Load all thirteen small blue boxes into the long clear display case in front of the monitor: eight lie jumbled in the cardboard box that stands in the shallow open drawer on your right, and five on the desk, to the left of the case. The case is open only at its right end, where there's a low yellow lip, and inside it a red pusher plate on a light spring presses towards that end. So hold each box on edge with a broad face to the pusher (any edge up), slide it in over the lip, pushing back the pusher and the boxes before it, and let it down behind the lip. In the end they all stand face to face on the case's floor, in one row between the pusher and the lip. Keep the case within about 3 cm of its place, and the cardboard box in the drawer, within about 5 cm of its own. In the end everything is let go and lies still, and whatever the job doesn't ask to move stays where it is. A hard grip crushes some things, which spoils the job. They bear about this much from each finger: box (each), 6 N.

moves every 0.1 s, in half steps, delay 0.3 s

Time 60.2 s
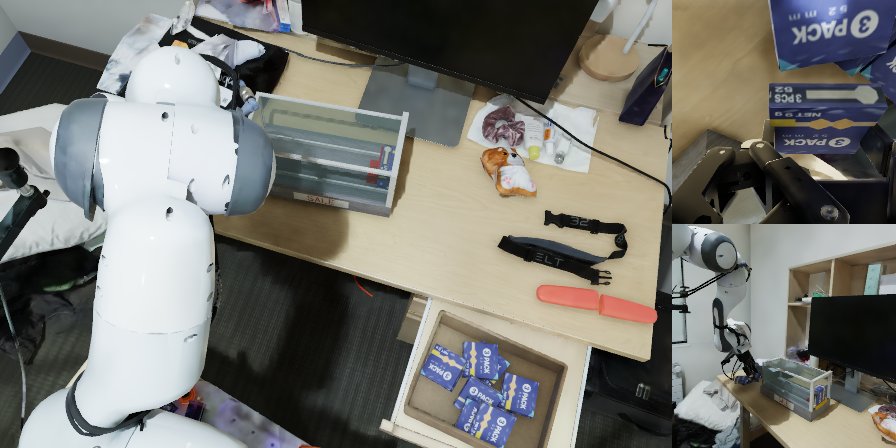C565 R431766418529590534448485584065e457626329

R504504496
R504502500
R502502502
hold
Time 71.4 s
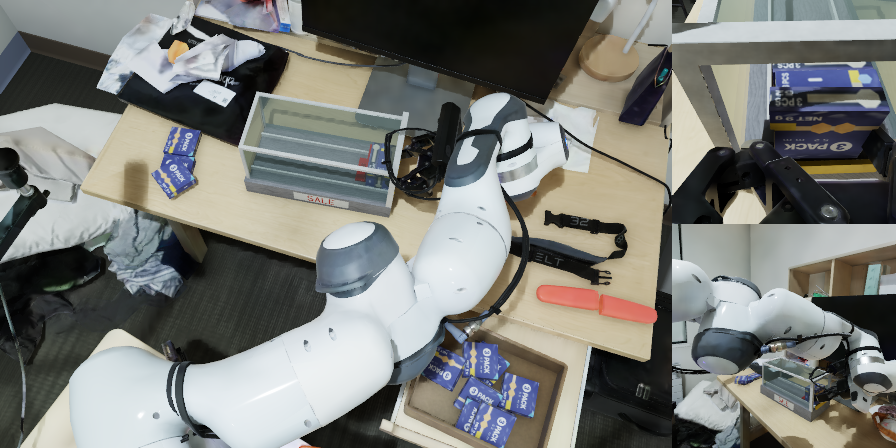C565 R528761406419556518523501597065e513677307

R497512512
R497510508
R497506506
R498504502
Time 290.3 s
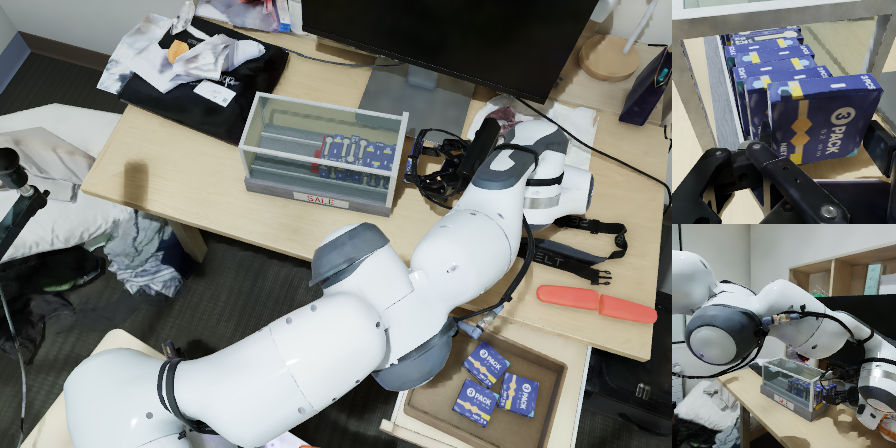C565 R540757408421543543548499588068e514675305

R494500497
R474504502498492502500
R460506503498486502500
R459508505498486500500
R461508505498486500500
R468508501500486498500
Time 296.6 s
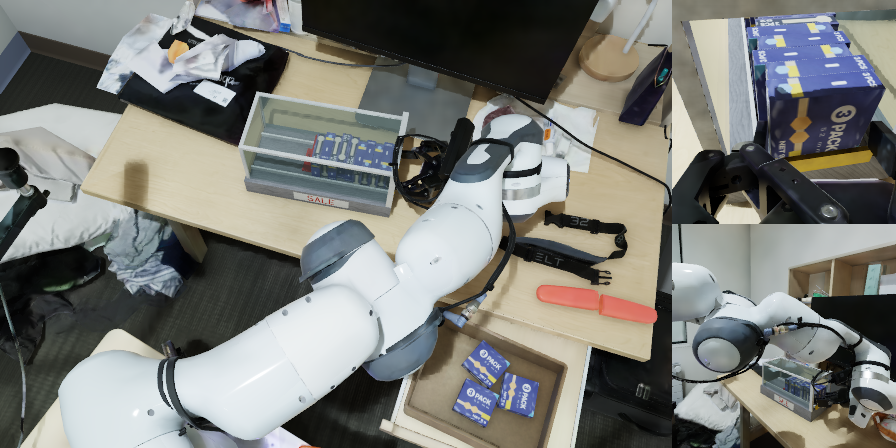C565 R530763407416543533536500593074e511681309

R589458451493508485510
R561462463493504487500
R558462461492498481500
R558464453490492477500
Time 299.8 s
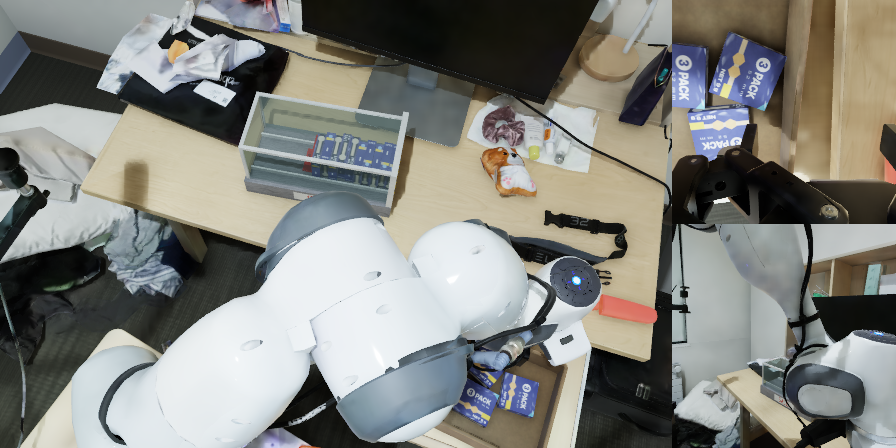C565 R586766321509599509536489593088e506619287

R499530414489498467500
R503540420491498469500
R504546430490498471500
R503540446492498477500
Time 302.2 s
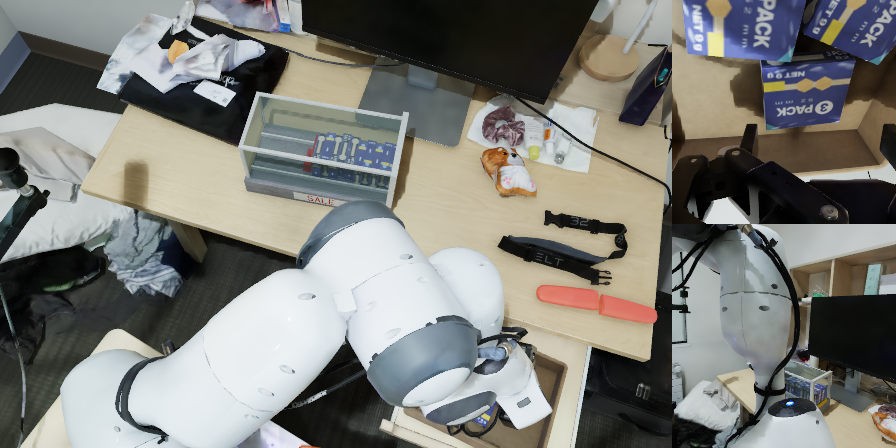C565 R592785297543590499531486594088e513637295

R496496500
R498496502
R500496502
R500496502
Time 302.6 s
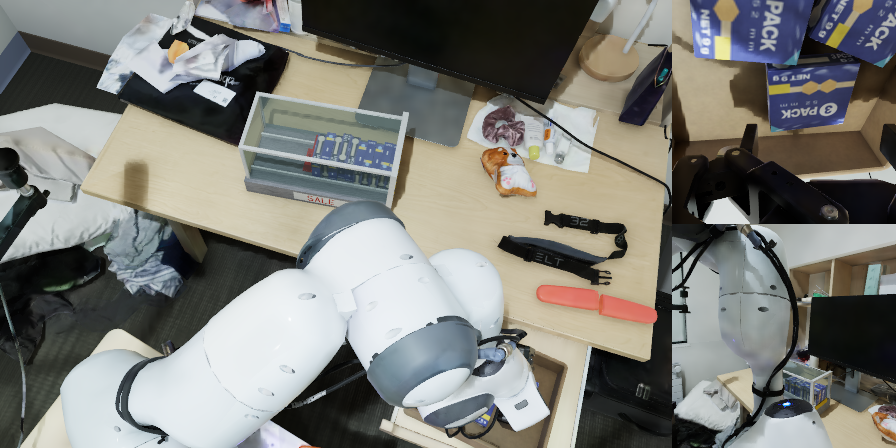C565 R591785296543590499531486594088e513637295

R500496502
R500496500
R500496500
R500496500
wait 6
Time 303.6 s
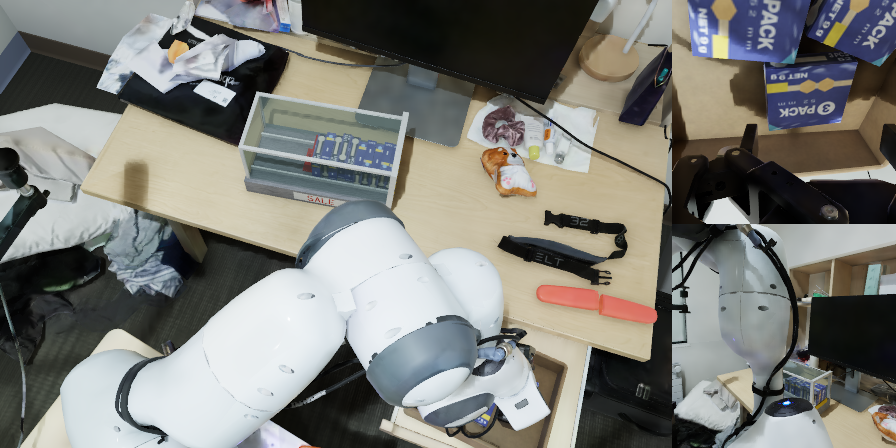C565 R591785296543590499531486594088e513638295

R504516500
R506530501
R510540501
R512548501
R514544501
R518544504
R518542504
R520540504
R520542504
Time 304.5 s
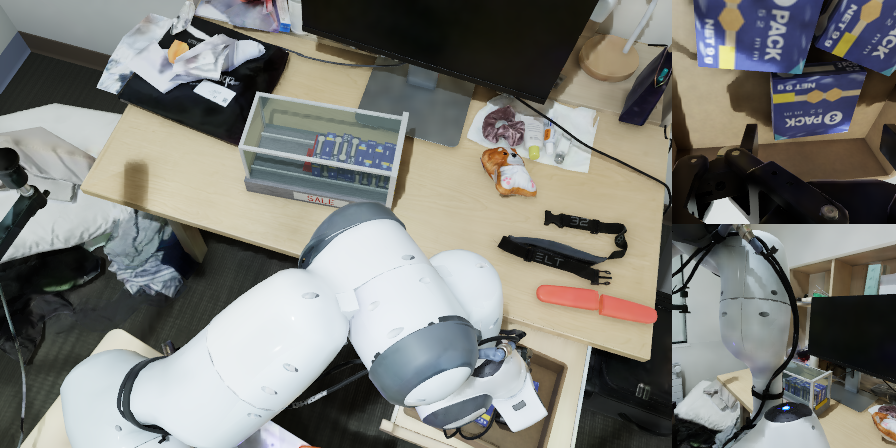C565 R591788296543590498531487594088e514639296

R518538504
R518536504
R518536504
R516532505
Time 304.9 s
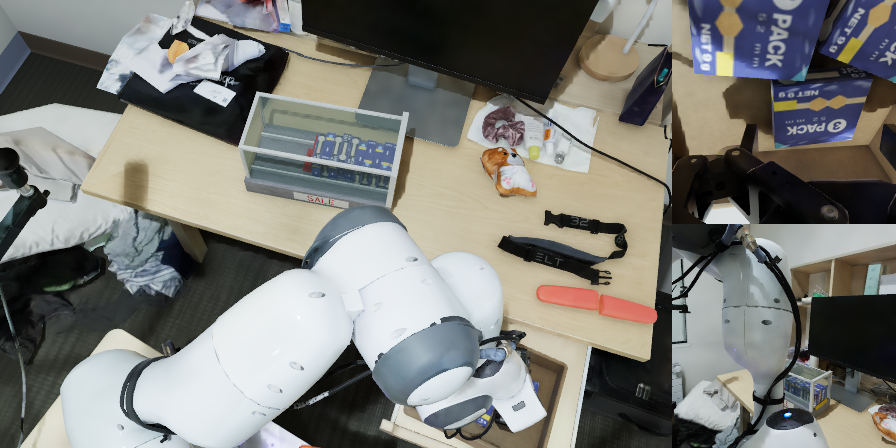C565 R591791296543590498531487594088e515642296

R516528505
R514524505
R514522505
R512522505
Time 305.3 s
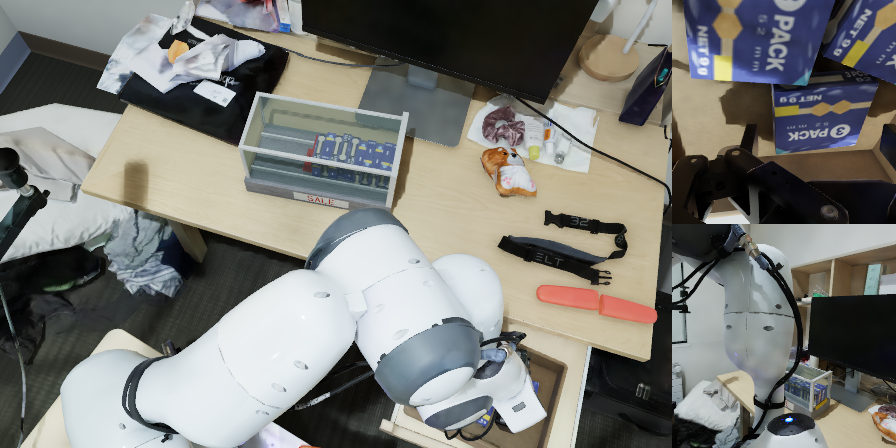C565 R592792296543590498531487594088e515643296

R512522505
R510520503
R508516503
R506508503
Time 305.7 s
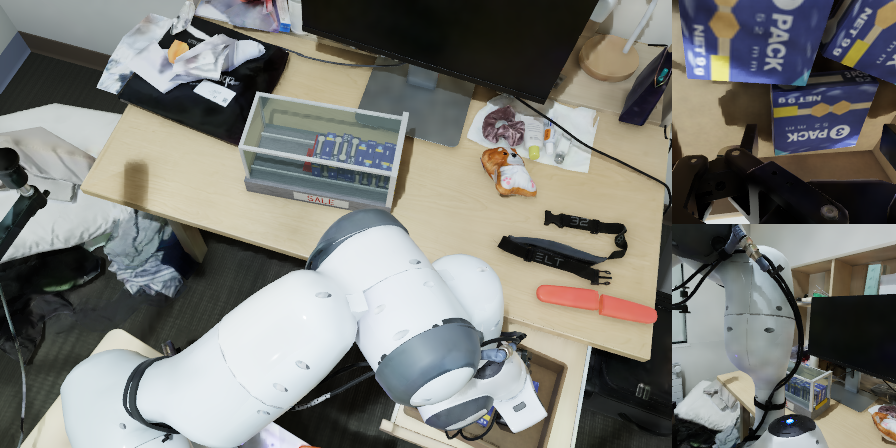C565 R592793296543590498531487594088e515644296

R504502502
hold
R500496502
R498496500
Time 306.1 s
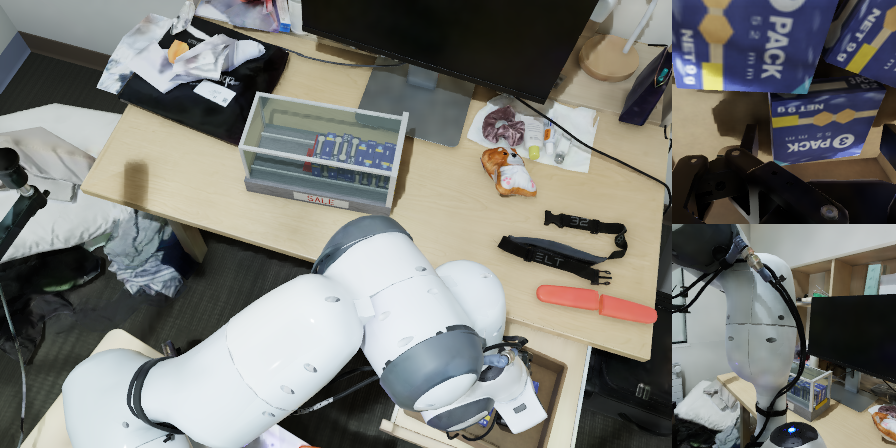C565 R594796296543590499532486594088e517647296

R498496500
R496496498
R496496498
R496496498
R496496498
R496496498
R496496498500498500482
R496496498500498500482
R496496498500498500485
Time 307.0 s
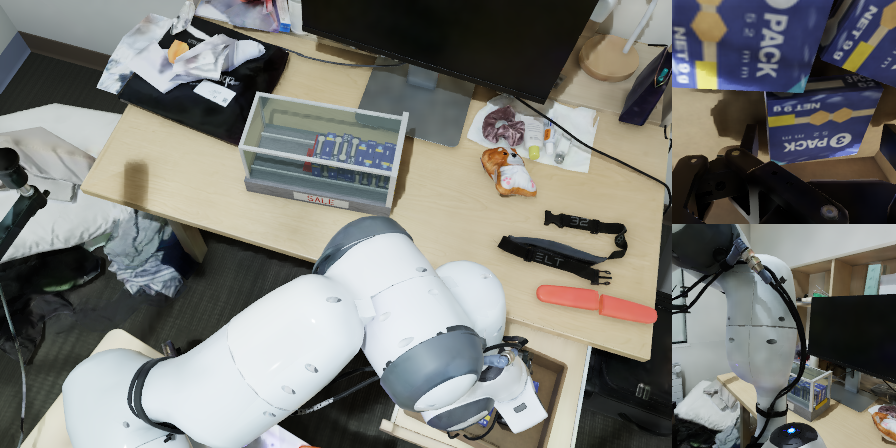C565 R594795297543590499531486594088e517647296

R498498500
hold
hold
hold
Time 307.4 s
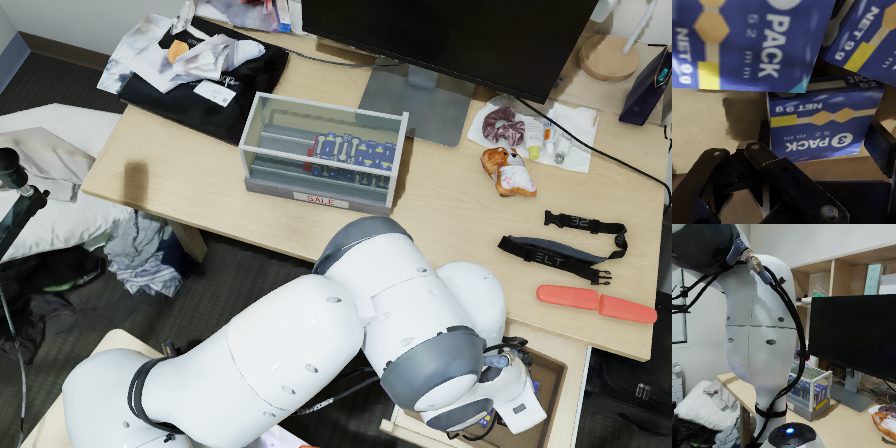C565 R594795296544590499531485594070e517647296

hold
hold
hold
hold
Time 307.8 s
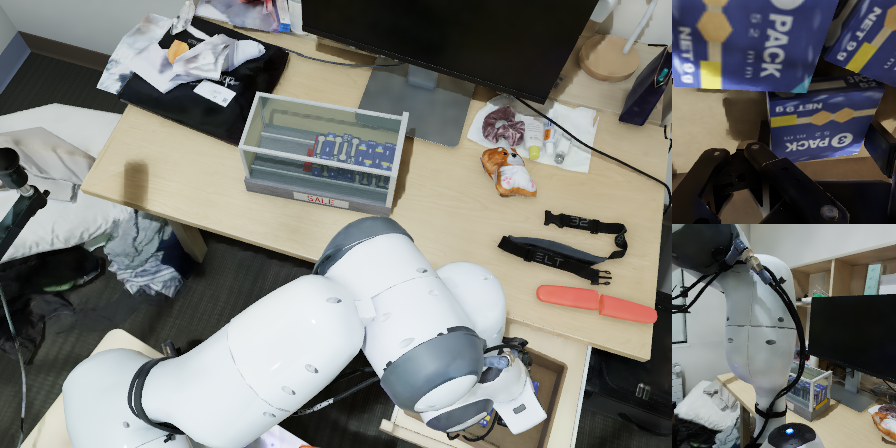C565 R594795296544590499531486594070e517647295

R500474500
R500452500
R498430500
R496416498
R494412495
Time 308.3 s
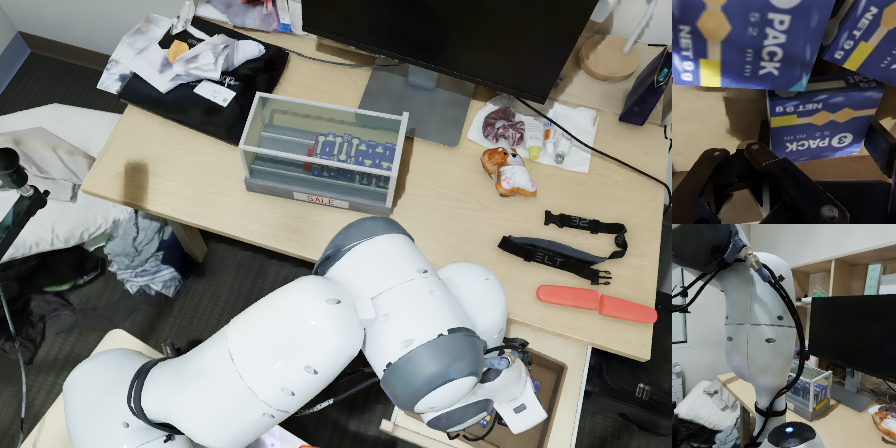C565 R594794297544590500530485594070e517646295

R491412491
R489438489495502506500
R489464489495502506500
R489486489496502504500
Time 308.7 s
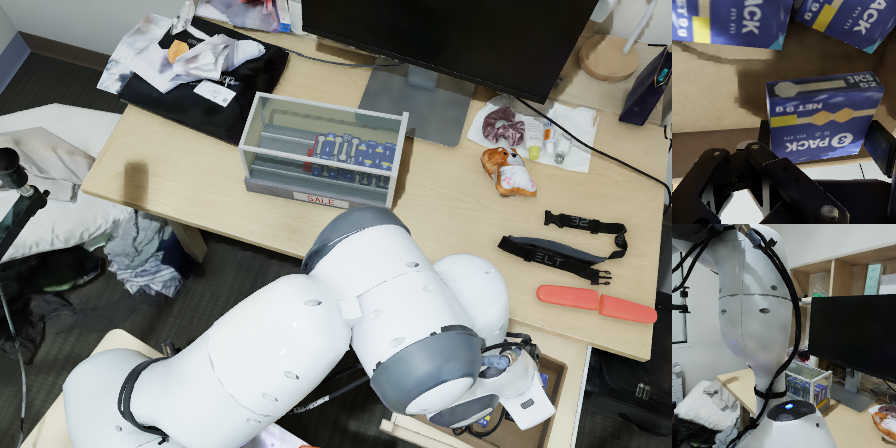C565 R595781298546589501530483594070e513636293

R493500491496502504500
R497506492496502504500
R501504494
R502502496
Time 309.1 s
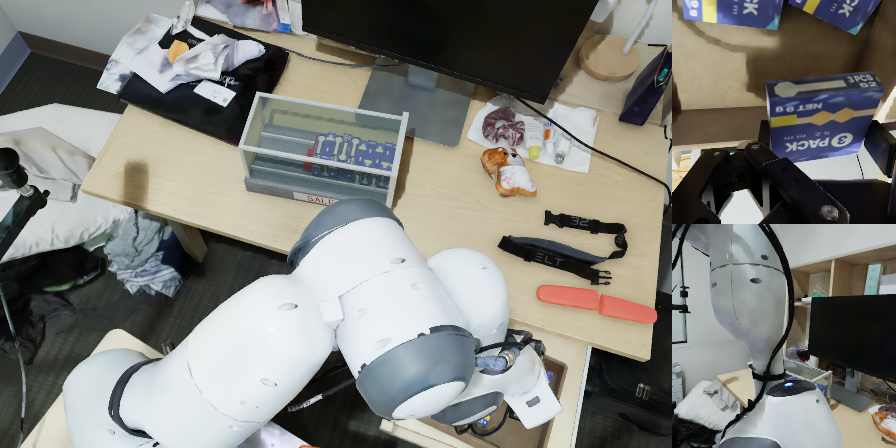C565 R593776297545589501530484594070e511630292

R504502500
R504500502
R506500503
R506500503
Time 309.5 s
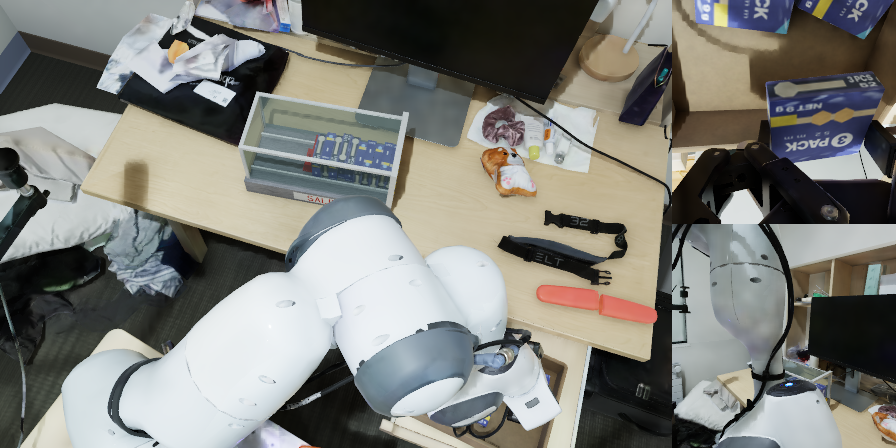C565 R593777296544590500530486594070e511630293

R506500501
hold
hold
hold
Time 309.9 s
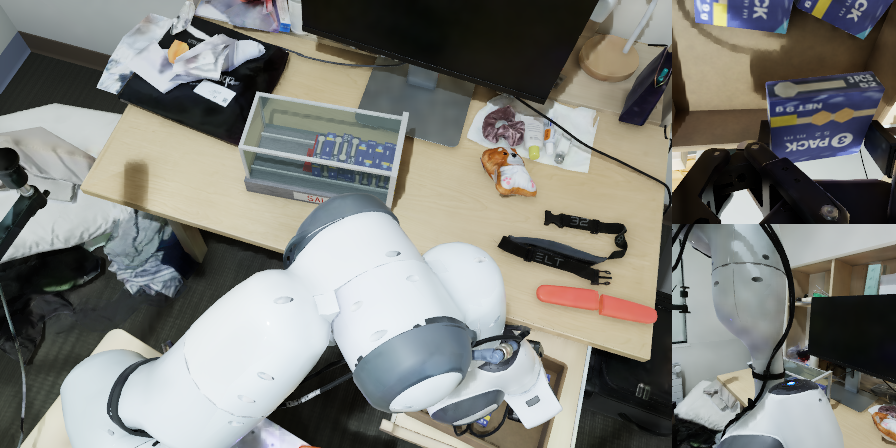C565 R593776296543590499530486594070e510630293

hold
R499476514
R497450530502500502500
R485426561507500517500
R470408588509502531500
R460410597513502537500
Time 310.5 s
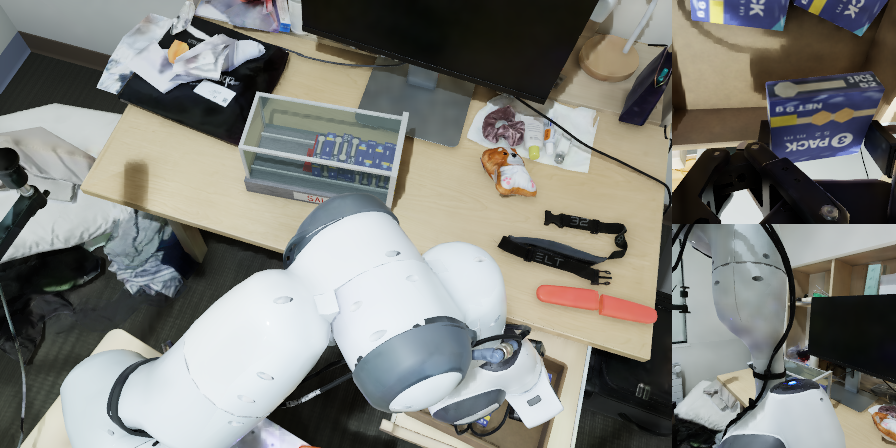C565 R594775297543590499531486594070e509628293

R456418597517500538500
R459438579515500533500
R460458573515500533500
R459472575515500535500
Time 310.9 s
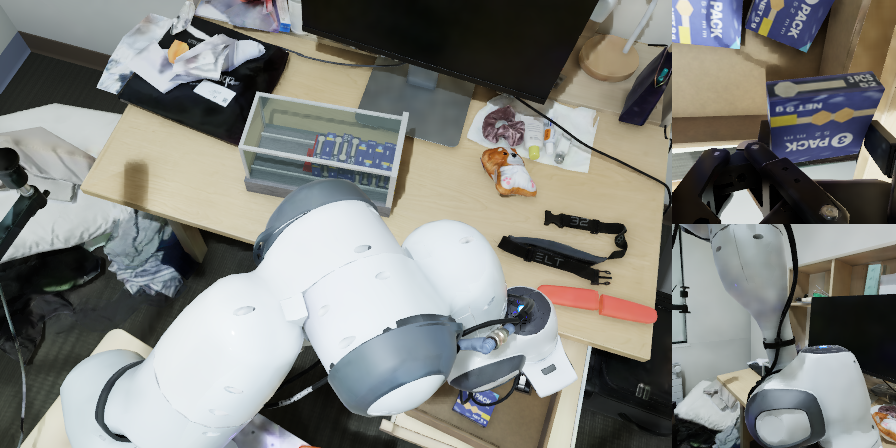C565 R590764312528596503534487593070e504619290

R461480579515500533500
R463482585515498533500
R464482587515498533500
R467484585515498531500
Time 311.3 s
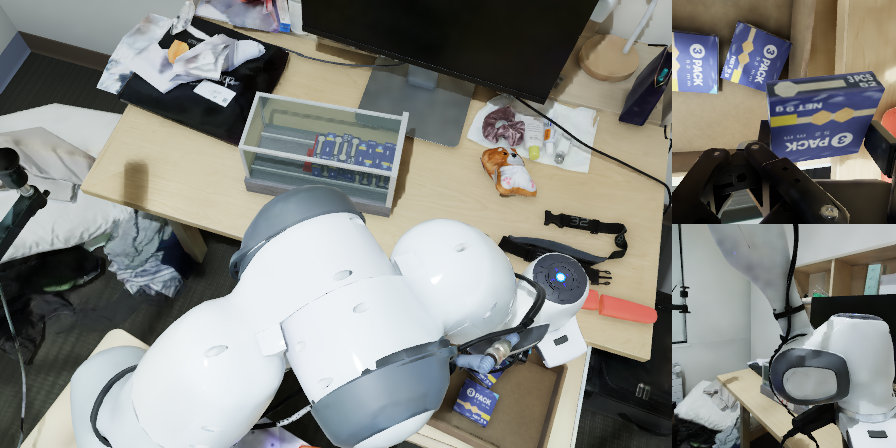C565 R583758322510599509538488592070e501613285

R468488588517498534500e527522486
R468494590519500534500e535532487
R472500586519500534500
R472506590519502534500
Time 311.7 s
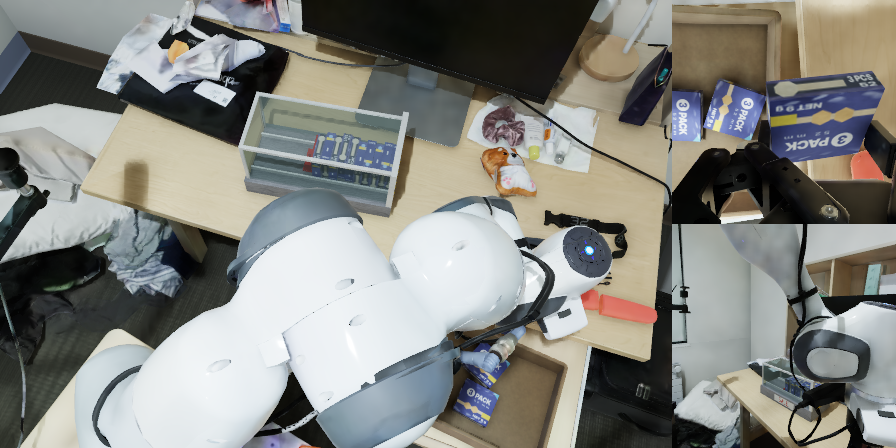C565 R577755333495599513540490591070e502613284

R472508596519502536500
R474508596519502534500
R473508598519504534500
R475508600519504536500
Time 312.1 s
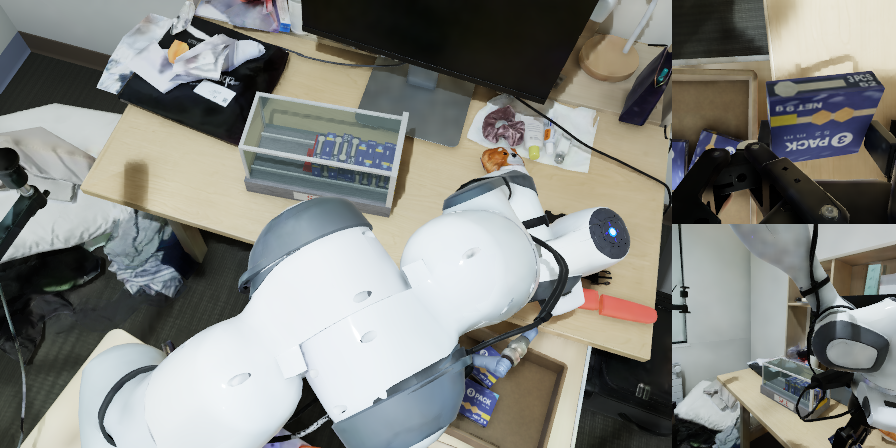C565 R569752346476595520541492591070e505617283

R476508596517506536500
R477508598517506536500
R477508600519508538500
R479508599519508536500
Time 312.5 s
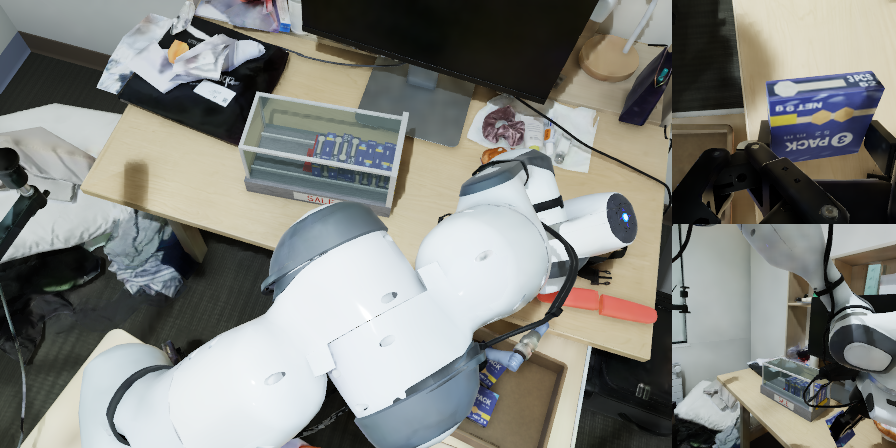C565 R562751358460588525542493591070e509623285

R479508601519508538500
R479508605519508538500
R483510603517508536500
R485514605517508536500e538628521
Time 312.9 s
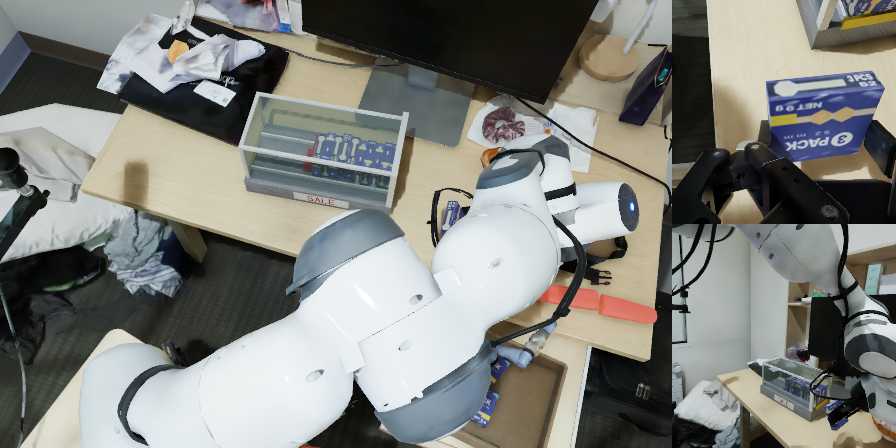C565 R557751369447579530543495590070e513631287

R485516609517508538500e534642529
R487516605517508538500
R493528604517510538500
R497534602515514535500
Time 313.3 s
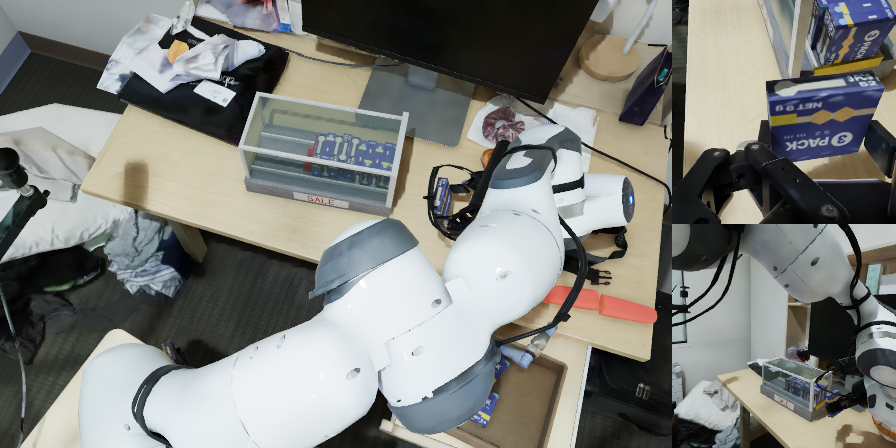C565 R550750383433565535544498590070e518645291

R502540597515516531500
R505536581512516525500
R501532560511512517500
R496524546507510513500
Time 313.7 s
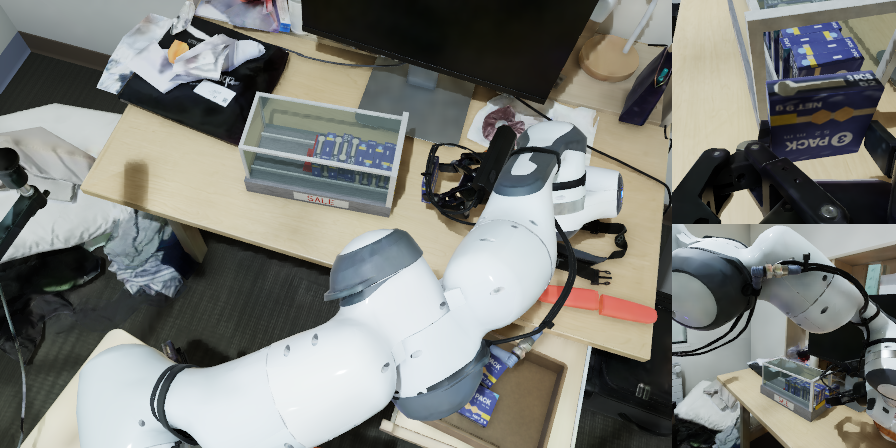C565 R546751394424553538545500589070e519659295

R493516536505508508500
R491512529503506506500
R492510523503506506500
R492510521503506506500
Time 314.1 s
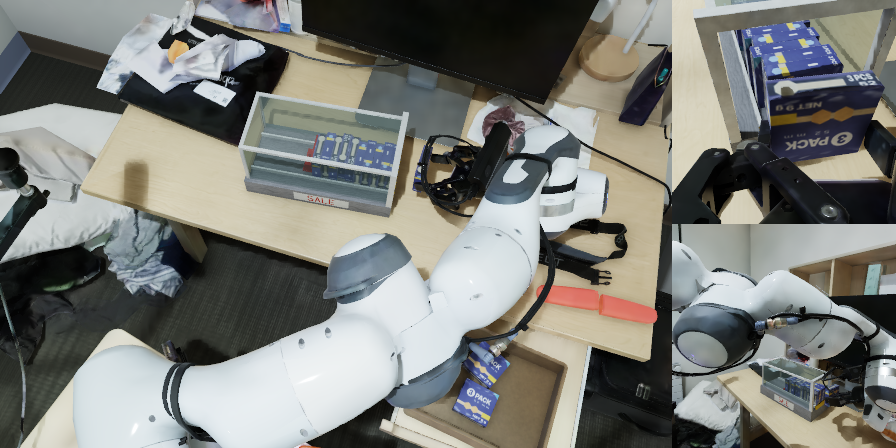C565 R543755403421545541547501588070e517673300

R492512519503506506500
R492512519503506506500
R492512519503506506500
R499512516504508504500
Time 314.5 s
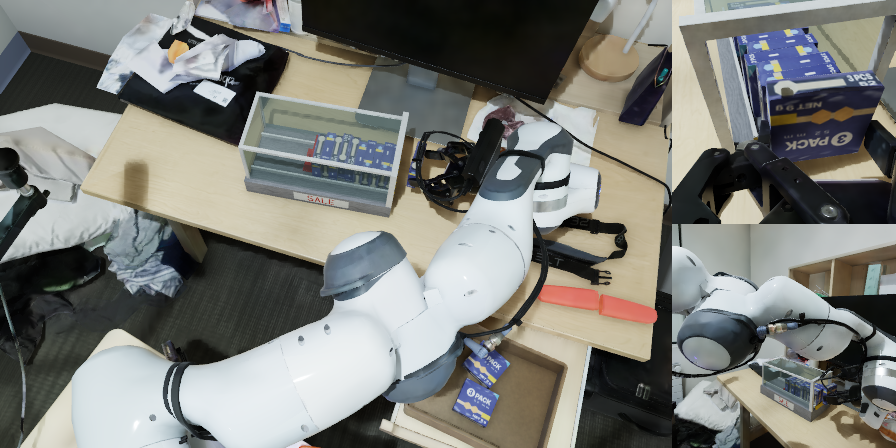C565 R540756405420545540545501589070e517674302

R503510514504508504500
R507510511504508504500
R509510511504508504500
R509510511504508504500
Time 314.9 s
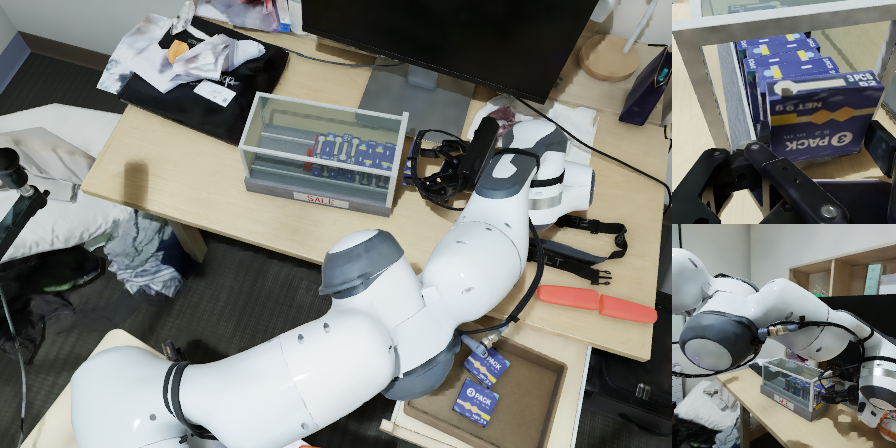C565 R538756406419544540545501589070e516675302

R507510511504508504500
R507508509502508504500
R505508506502506502500
R505504506
R506500505
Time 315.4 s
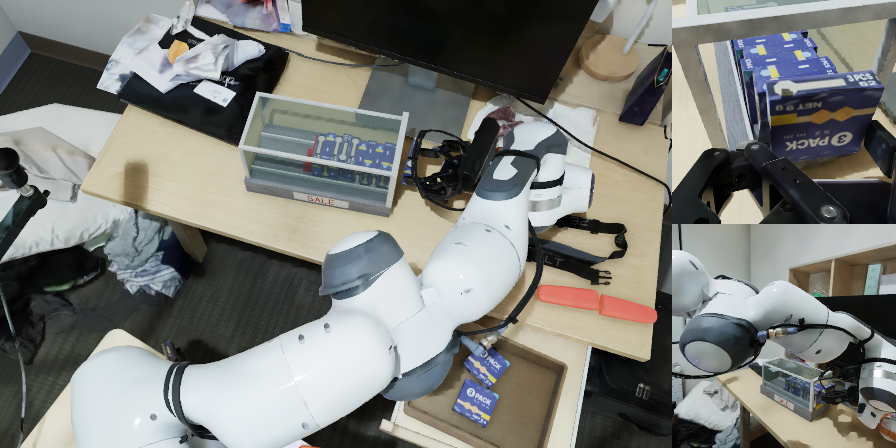C565 R539757406419542541546501589070e516676302

R506500505
R504498502
hold
hold
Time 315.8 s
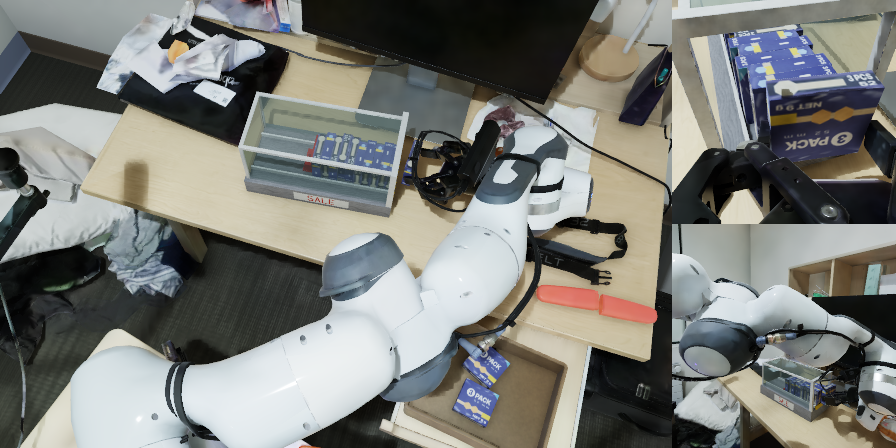C565 R539757407420542543548501588070e516677302

hold
hold
R478504500500494500500
R462508503500488500500
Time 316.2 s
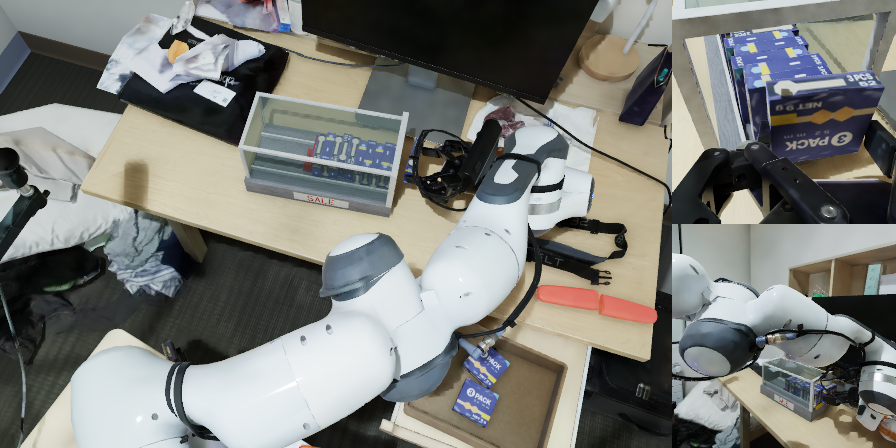C565 R539757407420542544548501588070e516677302

R459510505500488500500
R455510504498484498500
R456508500500482498500
R460506495500482498500
R464504493500482498500
R467504491500484498500
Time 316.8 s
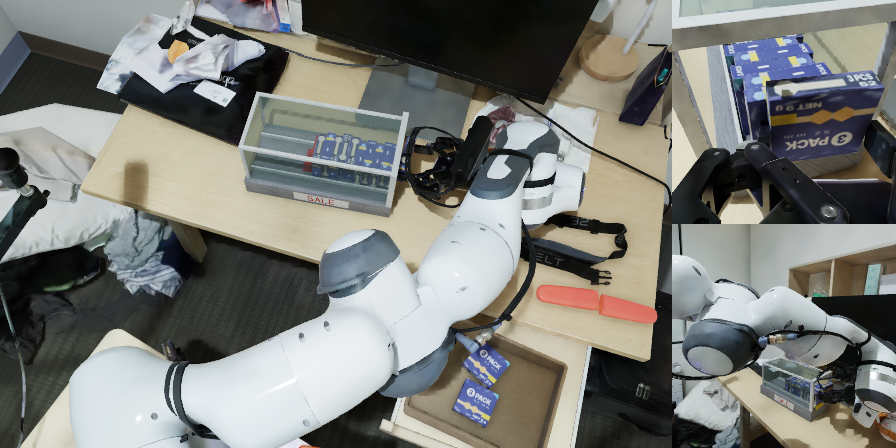C565 R535758409419541541546501589070e515677304

R469504491500484498500
R469504489500484498500
R469504489502484498500
R471502489502484498500
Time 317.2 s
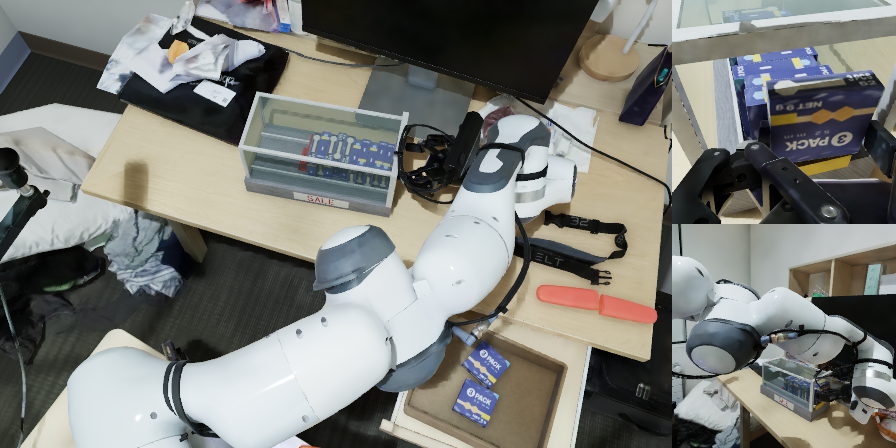C565 R531758410417541538542502591070e514677305

R477502488502486498500
R481502486500488498500
R485502487500488498500
R485502487500488498500
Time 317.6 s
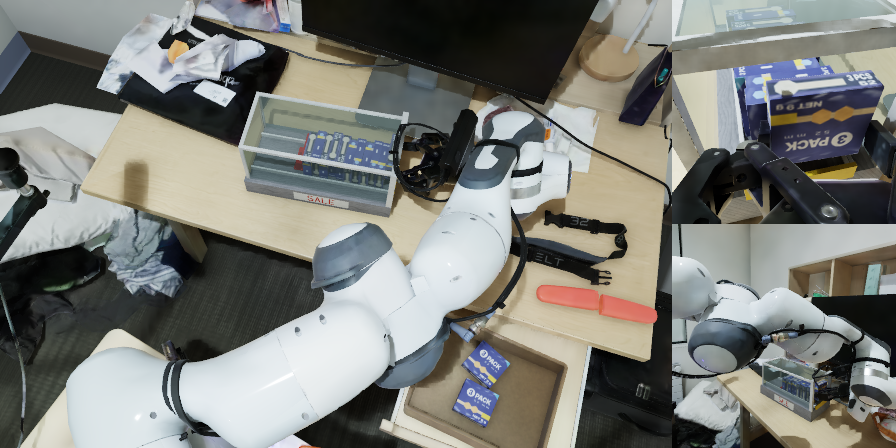C565 R529758411416541536540502592070e513677306

R485502487500488498500
R485502487500488498500
R489502489500490498500
R495502494502494498500
R498504496
